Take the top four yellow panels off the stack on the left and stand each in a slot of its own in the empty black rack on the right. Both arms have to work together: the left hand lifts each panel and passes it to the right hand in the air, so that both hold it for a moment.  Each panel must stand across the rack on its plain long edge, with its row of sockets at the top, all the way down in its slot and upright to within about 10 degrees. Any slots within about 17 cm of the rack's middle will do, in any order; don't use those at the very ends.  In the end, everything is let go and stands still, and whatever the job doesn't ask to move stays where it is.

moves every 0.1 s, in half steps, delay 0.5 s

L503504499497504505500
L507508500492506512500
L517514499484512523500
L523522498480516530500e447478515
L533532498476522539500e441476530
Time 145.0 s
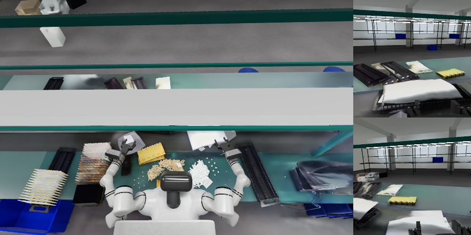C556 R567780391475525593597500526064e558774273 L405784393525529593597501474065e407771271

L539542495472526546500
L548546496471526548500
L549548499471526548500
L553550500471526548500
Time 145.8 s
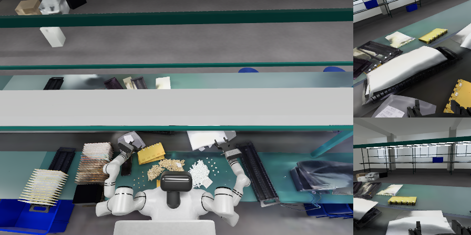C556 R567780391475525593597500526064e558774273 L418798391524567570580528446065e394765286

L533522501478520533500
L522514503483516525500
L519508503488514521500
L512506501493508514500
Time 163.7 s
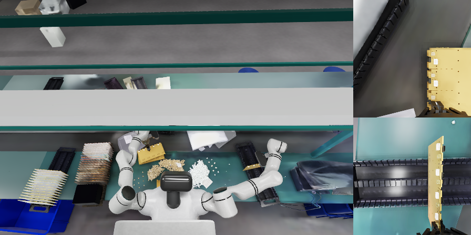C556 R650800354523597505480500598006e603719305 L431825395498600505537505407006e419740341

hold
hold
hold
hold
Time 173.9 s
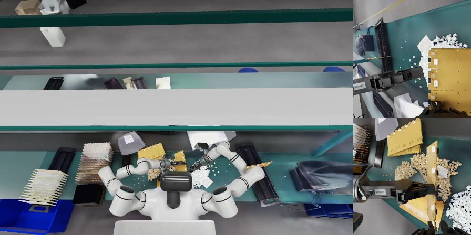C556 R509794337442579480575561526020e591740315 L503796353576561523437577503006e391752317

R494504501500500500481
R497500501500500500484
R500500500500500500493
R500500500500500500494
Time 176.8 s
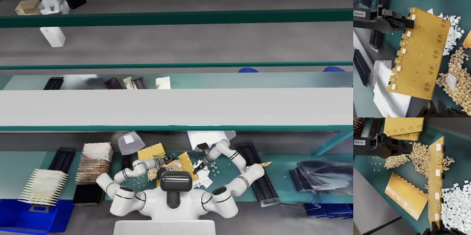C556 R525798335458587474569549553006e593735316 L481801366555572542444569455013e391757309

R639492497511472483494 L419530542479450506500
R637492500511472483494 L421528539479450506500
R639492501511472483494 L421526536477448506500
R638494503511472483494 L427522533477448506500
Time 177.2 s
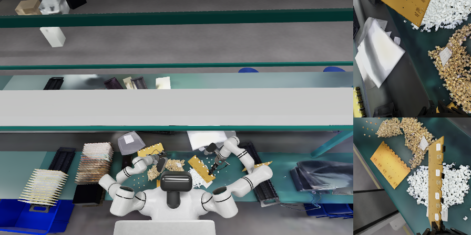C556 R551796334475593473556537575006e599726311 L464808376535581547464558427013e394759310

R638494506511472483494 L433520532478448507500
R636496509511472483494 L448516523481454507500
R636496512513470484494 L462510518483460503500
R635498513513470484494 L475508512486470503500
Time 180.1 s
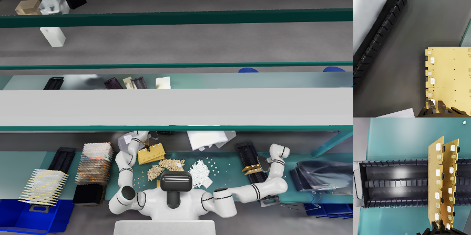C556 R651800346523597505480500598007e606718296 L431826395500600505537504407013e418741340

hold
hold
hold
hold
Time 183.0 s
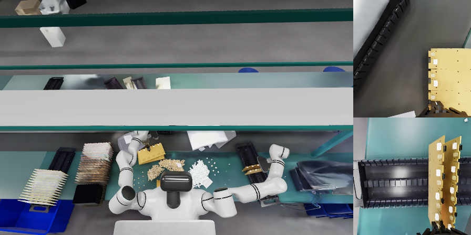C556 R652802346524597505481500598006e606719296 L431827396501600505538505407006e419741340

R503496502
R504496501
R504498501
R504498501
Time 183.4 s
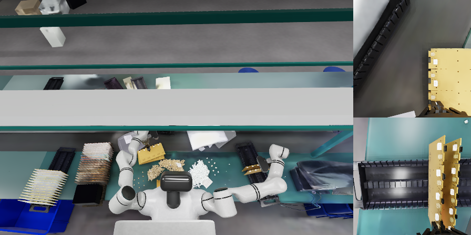C556 R651802346523597504480500598006e606719297 L431827396501600505538505407006e419741340

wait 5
R500492500
R497484501
R497486501499502497494
R497494501500502493494
R501502496
R502504494
R502504497
hold
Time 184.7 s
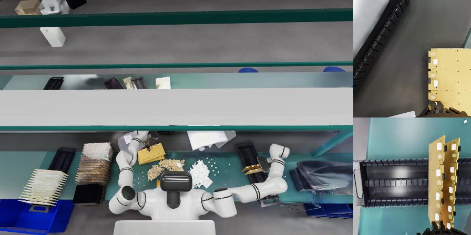C556 R651800347524597505481500598006e606718296 L431827396501600505538505407006e419741340

hold
R497502501
R497502501
hold
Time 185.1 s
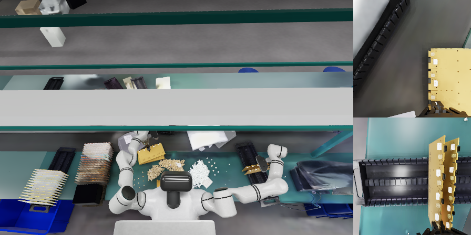C556 R651800346527596504481501598006e606718295 L431827396501600505538505407006e419741340

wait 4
R500502500
hold
hold
hold
R500502500
hold
hold
hold
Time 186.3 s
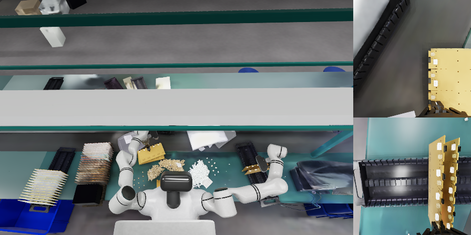C556 R651801346527596504481501598006e606719295 L431827396501600505538505407006e419741340

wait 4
R500502500
hold
R500502500
R500502500
R500504500
hold
R500504500
hold
R500504500
hold
hold
hold
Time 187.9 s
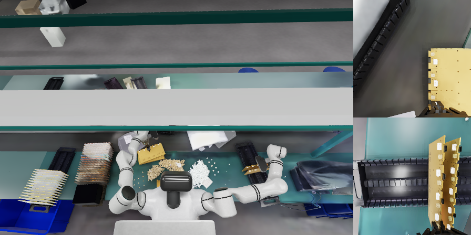C556 R651801346527596504481501598006e606719295 L431827396501600505538505407006e419741340

hold
R500508500 L500492500
R500516500 L502484501
R498520499 L513480484
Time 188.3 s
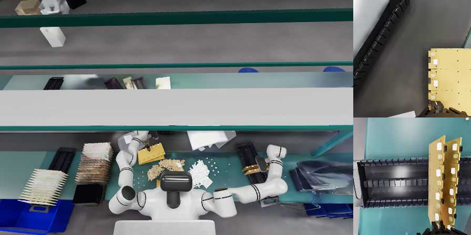C556 R651802346527596504481501598006e606720295 L431827396501600505538505407006e419741340

R500518500 L525480466
R500514500 L537484445507514497495
R499508502 L548484436512526496495
R499504502500500500516 L553484435519536493495
R499500502500500500516 L556480441523544491495
R499490502500500500513 L561476445523546491495
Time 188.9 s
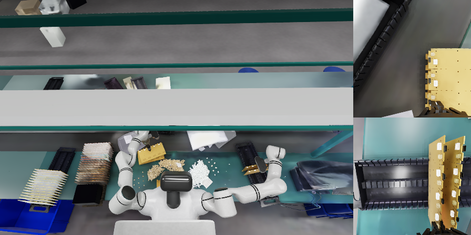C556 R651805346527596504481501598006e606721295 L434823393501600506538505408006e416744337

R499478502 L566472448523544491495
R490460501499502502500 L572468454524544492495
R478450500498506503500 L573466460526544491495
R451460494494518508500 L577462467526544491495
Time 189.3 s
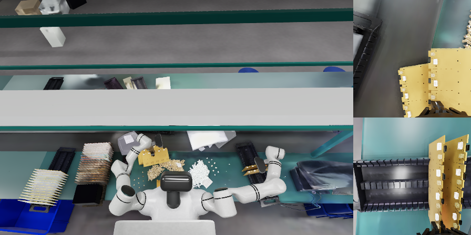C556 R651806346527596504481501598018e606721296 L446818381509598519513518402006e409754328

R427472490491530513500 L576462469524544489495
R401480487489534517500 L578462473524546489495
R387482485489536517500 L577464472526546491495
R380484482489532517500 L574466475526544491495
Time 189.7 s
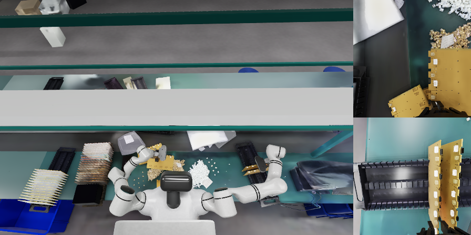C556 R649800345526597502484502599020e606719296 L461811372523592531482535408006e404759320

R377486483489530517500 L572468476526544491495
R372488482489528517500 L569470476527546489495
R372490482490528515500 L565474474527548489495
R371490484490528515500 L556480475527546489495
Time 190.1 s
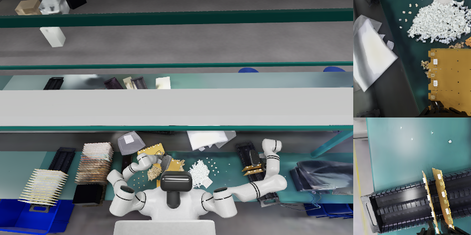C556 R630796342515598489510509599020e605717300 L477804365541584536456552427006e403761316

R373490485490526515500 L551486474526546491495
R371490488490526515500 L538492480522540493495
R371490488490524515500 L527494485518534491495
R370492490490524515500 L519496489514526493495
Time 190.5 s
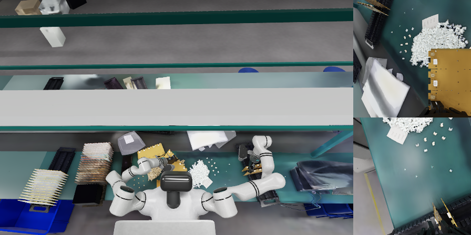C556 R605793338501598480533519592021e604718303 L492798359559573534439568459006e400760314

R369492492492526516500e491504521 L511498491511518495495
R369492494491526518500e489502519 L509498494507514497495
R374490498492528516500 L507498497504508498495
R372494501490530515500 L504496501
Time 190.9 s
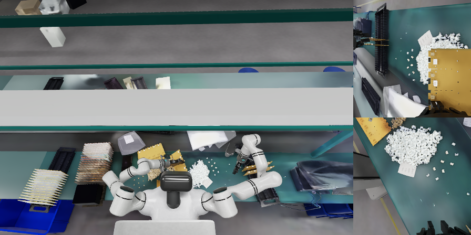C556 R579791335486596474551529581021e602722306 L501796354573564525436576492006e396758313

R370496500489530517500
R372498504489530519500
R374500505489532519500
R395504507489532517500
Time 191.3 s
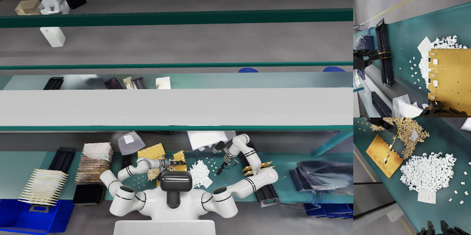C556 R553790334471592473565540565021e600725311 L503796352576561520437578503006e393756314

R412506506492528516500
R436512505493522510500
R447514503494516508500
R464512503497508505500
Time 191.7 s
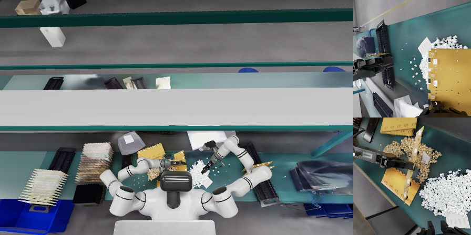C556 R527790335453585475573553543021e596732314 L503796352577561520437578503006e393756314

R478512500
R490506501
R496500499
R499500502
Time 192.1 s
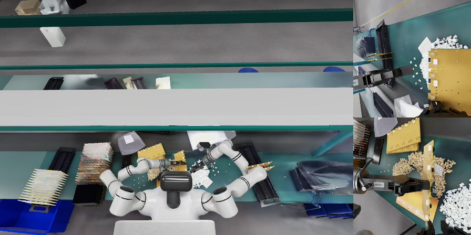C556 R512792337443580480575561527021e593738315 L503796352577561520437578503006e393756314

R499500502
R490508501
R483518501
R478522500
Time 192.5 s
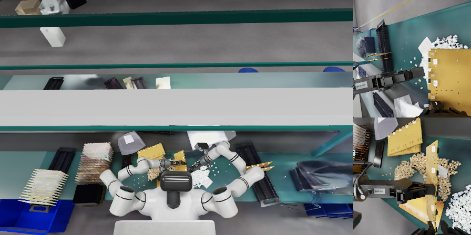C556 R510793336442579479575562525021e591740315 L503796353577561520437578503006e393756314

R480522501
R484518502500500500493
R488512499500500500493
R493506500502500501481
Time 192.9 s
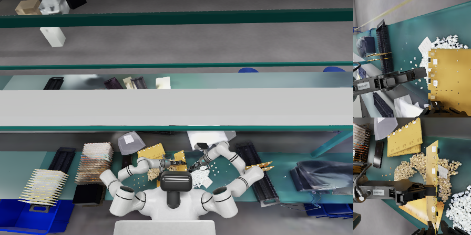C556 R508795337442579480575561526021e590741316 L503796353577561520437578503006e393756314

R497502501502500501484
R500500500500500500493
R500498500500500500494
R500498500500500500494
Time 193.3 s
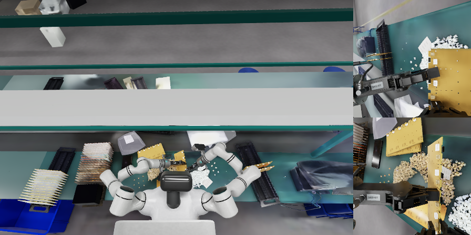C556 R505799337442579480575561526015e589743316 L503796353577561520437578503006e393756314

R500500500500500500494
hold
hold
hold
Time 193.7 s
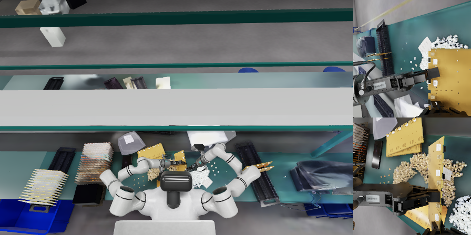C556 R505799337442579480575561526006e588744316 L503795353577561520437578503006e393756314

hold
L500502500500500500514
L500502500500500500507
L498500499500500500505
L499500497
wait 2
L487498501497496501500
L473492504496490502500
R514498500501496498494 L460498517491476503500
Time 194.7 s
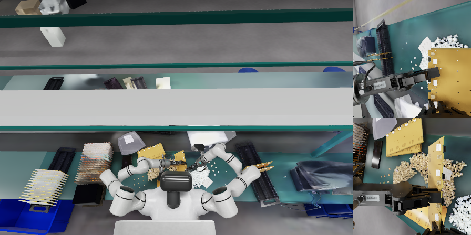C556 R505799337442579480575561526006e588744316 L503795353577561520437578503013e393756314

R529498500502492497494 L453506524487466506500
R552498498506482492494 L443516534481458507500
R567496494511472488494 L438520543479452506500
R588492491513466484494 L428528550480448508500
R606492489512464482494 L427532552480448508500
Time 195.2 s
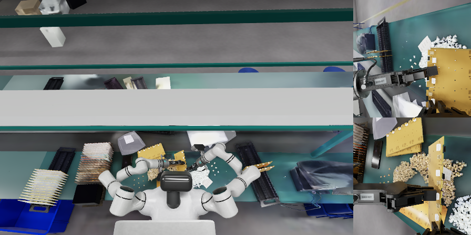C556 R505799337442579480574561527006e589743316 L499795354574562525437577494013e392756312

R618492490511466483494 L424534553478450507500
R619492488511466483494 L422536551478452507500
R623492486511470483494 L421534553481452507500
R624492487510470485494 L422532551481452507500
